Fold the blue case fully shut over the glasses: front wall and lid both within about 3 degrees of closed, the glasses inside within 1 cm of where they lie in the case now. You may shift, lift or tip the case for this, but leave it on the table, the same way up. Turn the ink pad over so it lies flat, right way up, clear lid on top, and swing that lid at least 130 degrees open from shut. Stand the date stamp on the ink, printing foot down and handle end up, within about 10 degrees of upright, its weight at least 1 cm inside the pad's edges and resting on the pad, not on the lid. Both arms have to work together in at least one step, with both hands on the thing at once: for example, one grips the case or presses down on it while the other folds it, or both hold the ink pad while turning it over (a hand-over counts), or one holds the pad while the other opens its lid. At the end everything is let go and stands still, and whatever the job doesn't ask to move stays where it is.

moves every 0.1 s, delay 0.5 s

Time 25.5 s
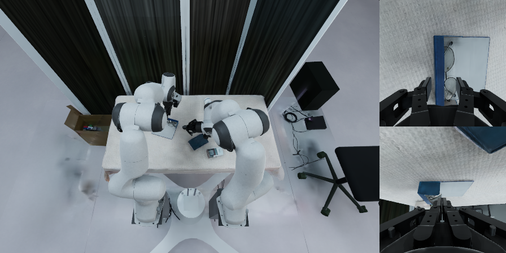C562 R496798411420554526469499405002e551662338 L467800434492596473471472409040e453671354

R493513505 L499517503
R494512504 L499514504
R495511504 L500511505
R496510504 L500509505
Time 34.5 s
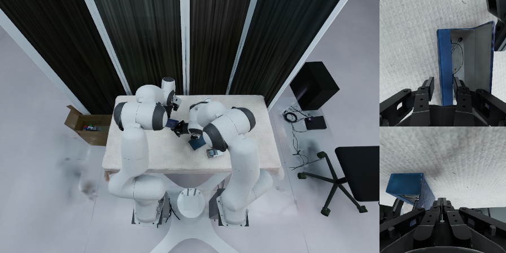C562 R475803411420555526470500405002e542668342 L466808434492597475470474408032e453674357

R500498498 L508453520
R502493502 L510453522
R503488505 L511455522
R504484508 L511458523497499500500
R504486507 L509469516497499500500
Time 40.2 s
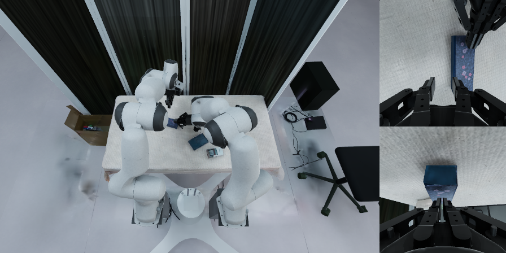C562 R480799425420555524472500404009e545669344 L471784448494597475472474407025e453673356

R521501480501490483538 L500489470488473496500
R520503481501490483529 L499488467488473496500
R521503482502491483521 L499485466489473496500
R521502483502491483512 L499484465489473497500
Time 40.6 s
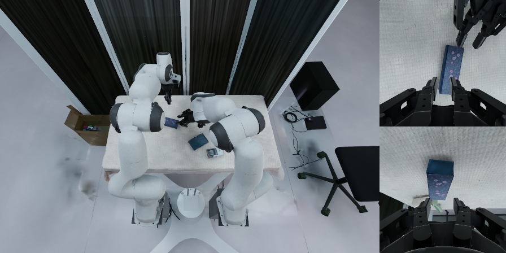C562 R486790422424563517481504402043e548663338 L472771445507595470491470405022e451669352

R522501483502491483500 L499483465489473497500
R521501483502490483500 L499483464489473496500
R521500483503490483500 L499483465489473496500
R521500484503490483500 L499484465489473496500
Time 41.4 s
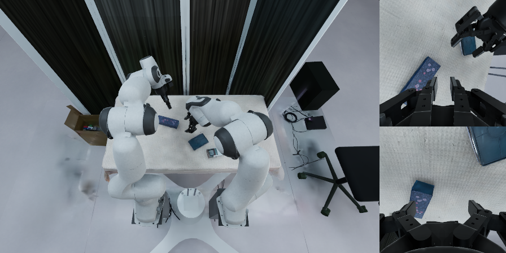C562 R498791410444583502507508401085e551657329 L473765431536586465533452419022e445662343

R520499486504490484500 L500485470491472496500
R520498487504490484500 L500485470491473496500
R519498487505490485500 L500485470491473496500
R518499487505490485500 L500484470491473495500
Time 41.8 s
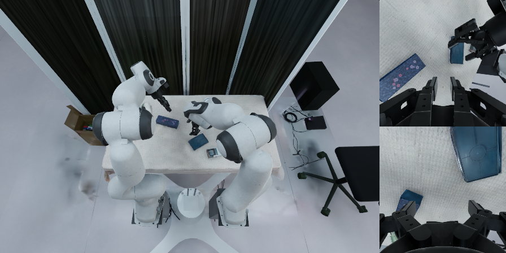C562 R505791404458591497521507402085e553655325 L472761422550580467549442435022e444657335

R518499487505490486500 L500484470491472495500
R516503489505491486500 L500484471491473495500
R513505492505492488500 L500484473492475496500
R508506496505494491500 L501486478493480497500
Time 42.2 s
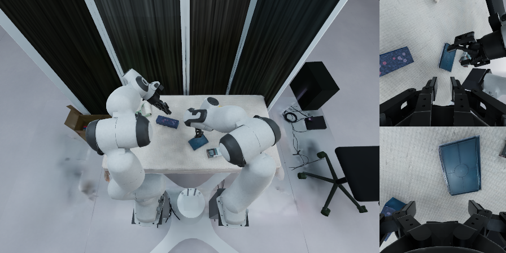C562 R512792399473596494534503406085e555653321 L473758414562574476560434455022e443652325

R503508500505495494500 L501487483495484498500
R501509503505496495500 L502489488496487498500
R500510505504497496500 L501490491496489498500
R499511506504498496500 L501491493496490498500
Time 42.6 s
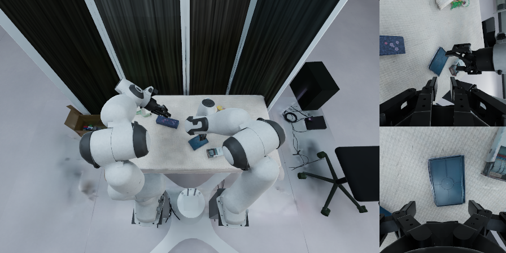C562 R518793393489599493545499411085e557652318 L473755406572569487565428477022e443649313

R499513507504498497500 L501491494496491498500
R498514508504498497500 L501491494497491498500
R498514509504498497500 L501491495497492498500
R497512510504499497500 L501491497498494498500
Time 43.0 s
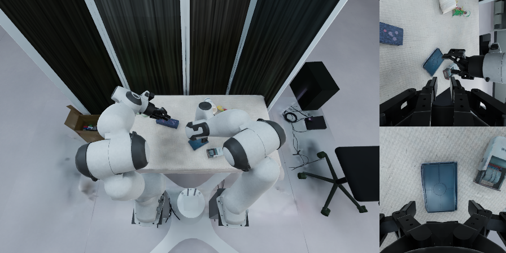C562 R521794390497600494550496413085e557651317 L473752401574567496566426491022e443647303

R496509510504500498500 L501492499498496499500
R496507511504500499500 L501493501499497499500
R495506511504500499500 L501493502
R496505511504500500500 L501494503
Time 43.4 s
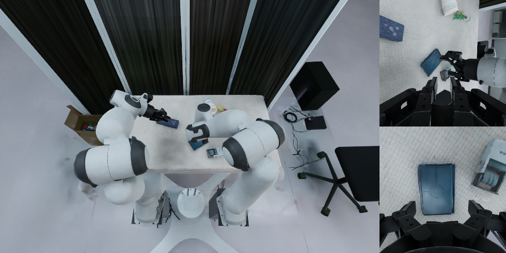C562 R522796389500600494552495415085e556652318 L473752399576565500565424498022e444647299

R495505511504500500500 L501495503
R496505509503500500500 L501496502
R497504507 L502497502
R498503505 L502498501
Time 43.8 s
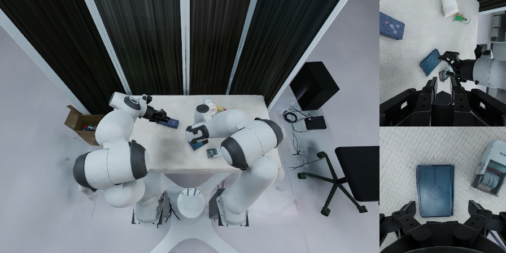C562 R522798389501600494553494415085e555652319 L473751398576565502565424500022e444647296

R499500504 L503498501
R499499503 L502499501
R500498502 L502499501
R500499500
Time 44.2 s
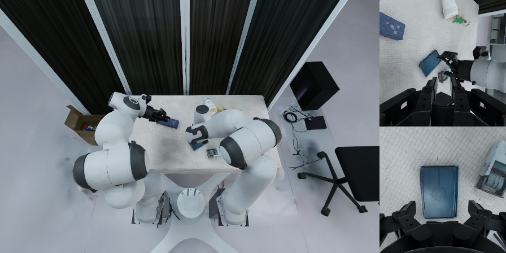C562 R522799391501600497553497415085e554653319 L472750398576565503565424502022e444647295

hold
hold
hold
hold
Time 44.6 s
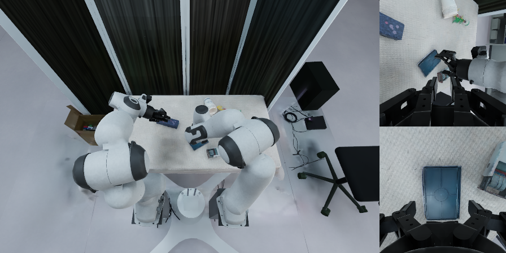C562 R521799392501600498553498415085e553653320 L473750398576565503565424502022e444647295

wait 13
R500510499
R500520499
R500527499
R499529501
R498526503
R498522505
R498518507
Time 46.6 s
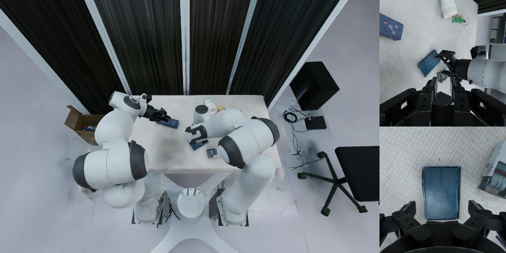C562 R521800391502600497553497415085e553653321 L473750398576564503564423502022e444647295

R498515508
R498514509
R498513509
R497513509
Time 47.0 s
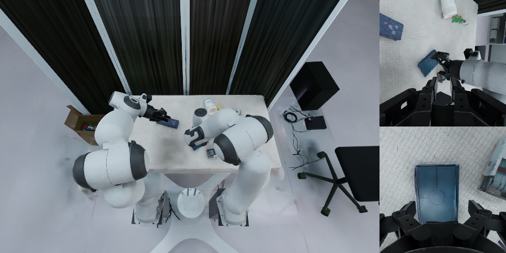C562 R522806389503600496552495415085e549656324 L473750398576564503564423502022e444647295

R497511509
R497509510
R497506510
R497504510
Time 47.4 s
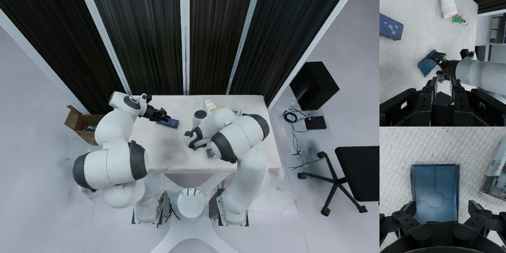C562 R522810389503600496552495415085e547657327 L473750398576564503564423502022e444647295

R497503510502500502500
R497503509502500502500
R498503508
R499503505
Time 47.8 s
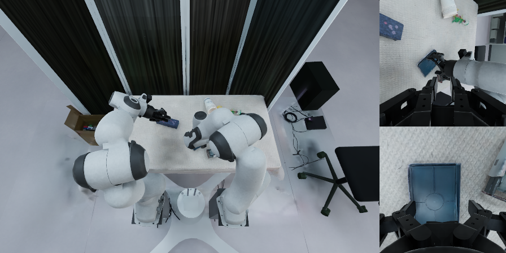C562 R522812389503600496552495415085e546658328 L473750398576564503564423502022e444647295

R500502503
hold
hold
hold
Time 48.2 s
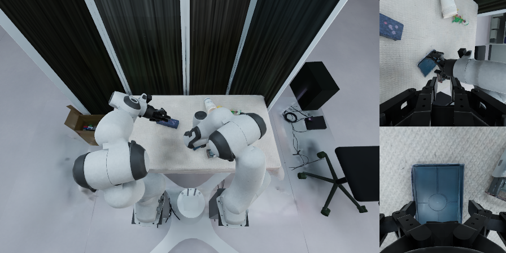C562 R521813390502600497552496415085e546659329 L473750398576564503564423502022e444647295

hold
R500499499500500500460
R500499499500500500460
R500499499500500500460
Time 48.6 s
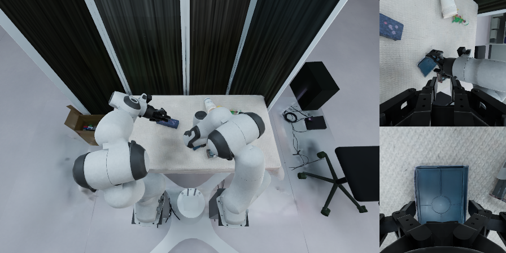C562 R521814391502600497553497415085e545660330 L473750398576564503564423502022e444647295

R500499499500500500460
R500500498500500500460
R500500498500500500460
R500500498500500500460
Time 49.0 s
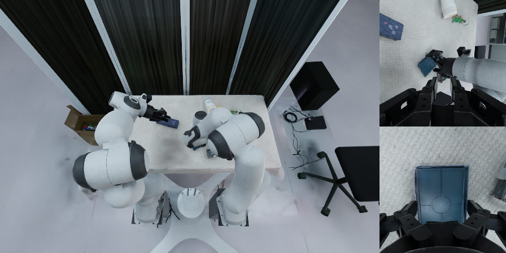C562 R521814391502600497553497415077e545660330 L473750398576564503564423502022e444647295

hold
hold
hold
hold
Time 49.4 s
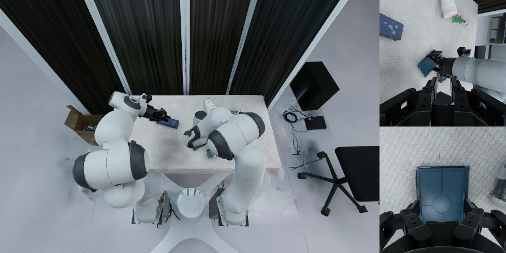C562 R521813391501600497553497415069e545659330 L473750398576564503564423502022e444647295

R501492499
R501485499
R500470499502496503490
R500455499503491506490
R501448499504488507490
R501446500505484510490
R500449501505481511490
R498458501505479513490
R496467502506478513490
R495475503506478514490
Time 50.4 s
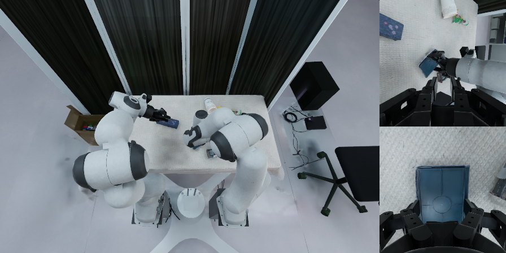C562 R520808393499600500556501417069e548657327 L473750398576564503564423502022e444647295

R493479505506477513490
R492481508506477513490
R490480510506476514490
R487479513506476515490
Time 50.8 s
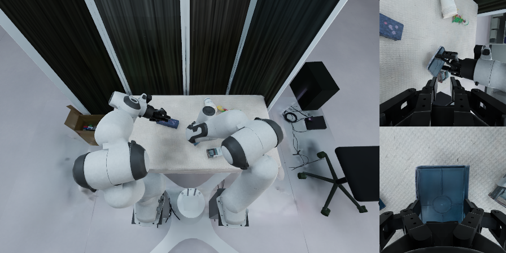C562 R519796395487599506569514429069e556652319 L473750398576564503564423502022e444647295

R485478515507476516490
R484477516507476516490
R484477516507476516490
R485478516507478515490 L511509500
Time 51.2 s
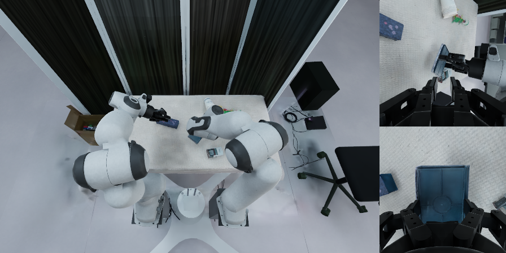C562 R519791397473596509580527446069e559651316 L473750398576564503564423502022e444647295

R486480516506479515490 L523519500
R488483514505482513490 L530525500
R489485514504483512490 L538532502
R489487514504483512490 L539534504
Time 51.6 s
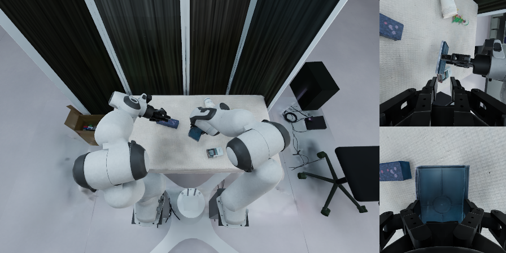C562 R516787400459591507585541468069e560651316 L473750398576564503564423502022e444647296

R489488514504484511490 L537533505
R491491512503488509490 L526526505
R493494510501493506490 L521522505
R493495507500495505490 L518519506
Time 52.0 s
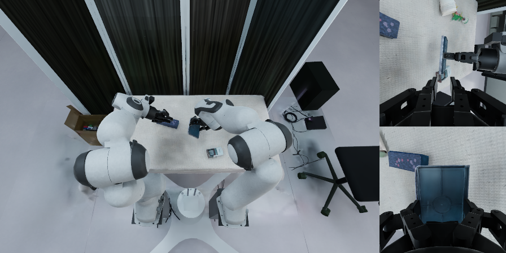C562 R514783403447585504584553487069e561651317 L478752397577564501564423502022e444647297

R493495505499497504490 L517518506
R494495504499497504490 L517517505
R495495504499498504490 L515516504
R496496504499498503490 L514514504
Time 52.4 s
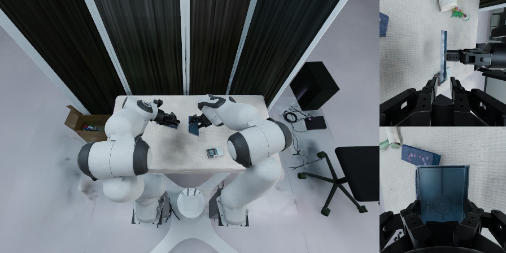C562 R512780405441581501581559500069e561651319 L487760397577563500563423501022e445647302

R498498503 L512513504
R499499502 L512512505
L512512505
L510511505
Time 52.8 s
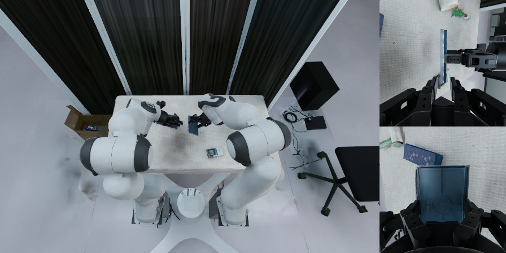C562 R511780406439580499580561502069e561652320 L491763398577563501563423501022e446647305

L508510505
L506508505
L505507505
L505506505
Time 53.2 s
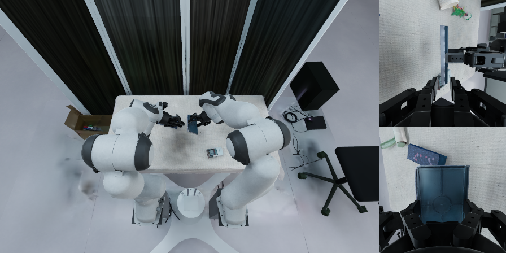C562 R511779407438578498578562502069e561652321 L494766398577563501563423502022e446648307

L505506505
L505505504
L503504502
L501502502
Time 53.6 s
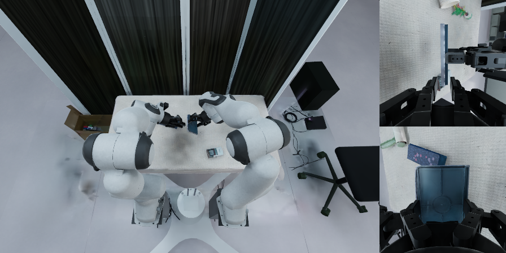C562 R510779407438578498578562502069e561652321 L495767398577563501563423502022e447648308

hold
L499499501
L499498501
L499498501
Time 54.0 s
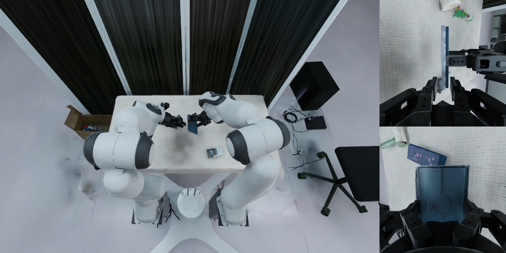C562 R510779407438578498578562502069e561652321 L496768399577564502564423502022e447648309

L500498501
hold
hold
hold
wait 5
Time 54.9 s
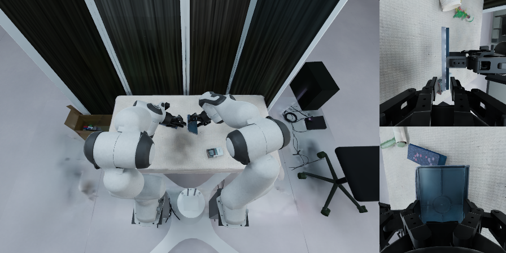C562 R511779407438578498578562502069e561652321 L496768399576565503565424502022e447648309

L503504499
L506507499
L507508499
L509511499
L510512499
L510512500
L509512500
L509511501
L509510502
L507508502
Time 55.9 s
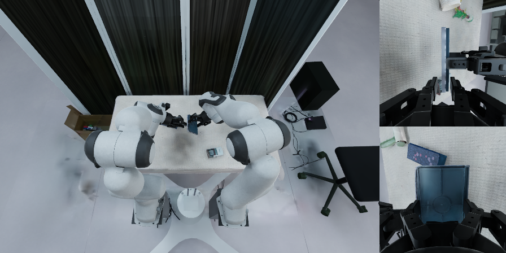C562 R511779407438578498578562502069e561652321 L497769399577564503564423502022e447648310

L506507502
L504505502
L503505502
L503504502
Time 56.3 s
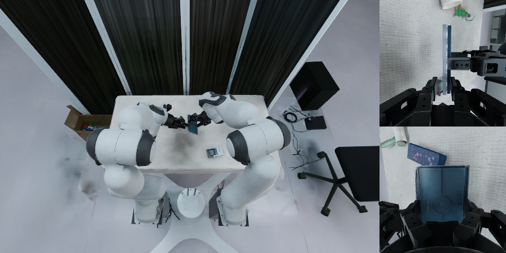C562 R511779407438578498578562502069e561652321 L499771398577564503564423503022e448649312

L503504501
L503504501
L502503500
hold
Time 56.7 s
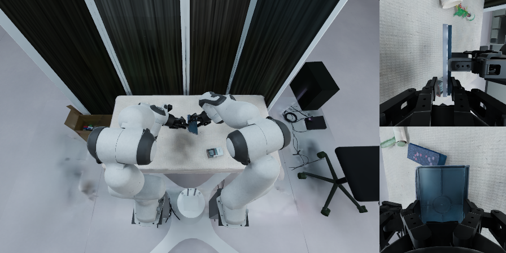C562 R511779407438578498578562502069e561652321 L500772399577564503564423503022e448649313

hold
hold
hold
hold
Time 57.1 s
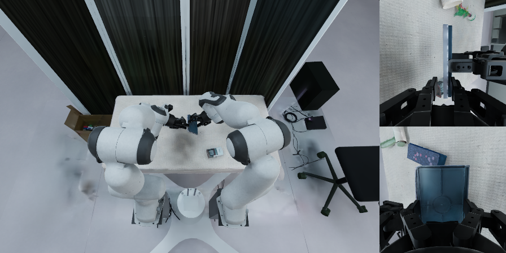C562 R511779407438578498578562502069e561652321 L501773399577564503564423502022e448649314

L498503500499500496500
L497507500500500492500
L496511500499500488500
L494514499499501486500
L493516499499501483500
R498499501 L493517500499501480500
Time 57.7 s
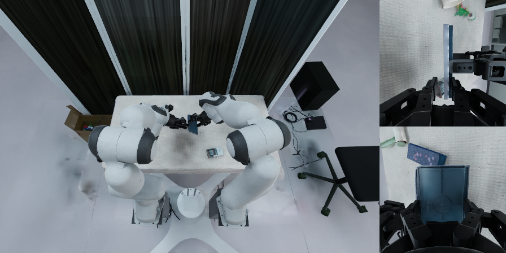C562 R511779407438578498578562502069e561652321 L501774399576564503564424502022e448649315

R498498501 L493517500499501479500
R498498501 L493517500499501479500
R498498501 L495513501499501483500
R499498501 L498506502499501488500
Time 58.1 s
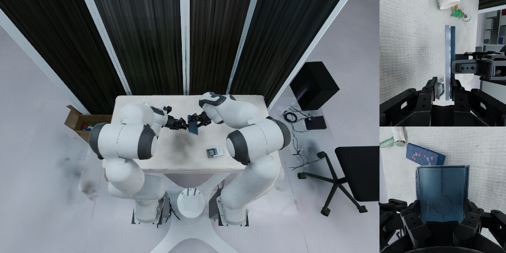C562 R511780407438579498579562502069e561652321 L501776399582557504557418501022e448650319

R499499501 L499499503499500492500
L503494503500500495500
L506492501500500497500
L507493500
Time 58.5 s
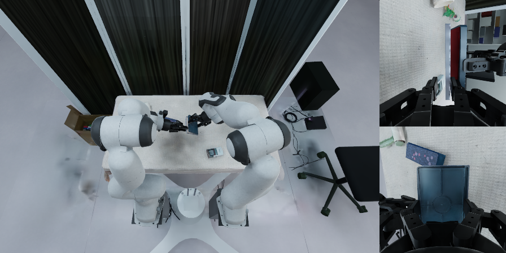C562 R511779406438579498579562502069e561652321 L499781398591542504542409501022e446654330

L507493498
L505494498
L503494498
L502495498
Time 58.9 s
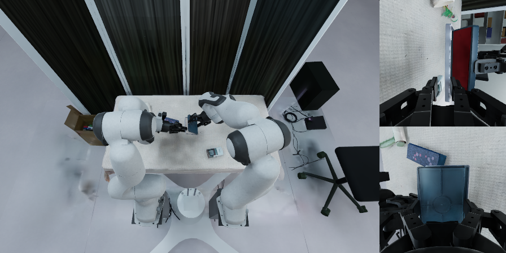C562 R511779407438579498579562502069e561652321 L499783399593538504538407501022e444657336

L502493498499501499478
L503491498499501499478
L503489498499501500482
L503488498499501500491
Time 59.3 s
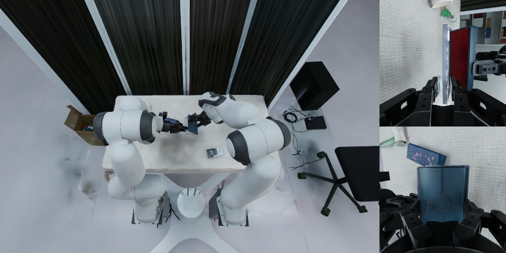C562 R511779407438579498579562502069e561652321 L500783399593537504537407501022e445657336

L502488498499501500492
L502488497499501500492
L502489497
L502489497
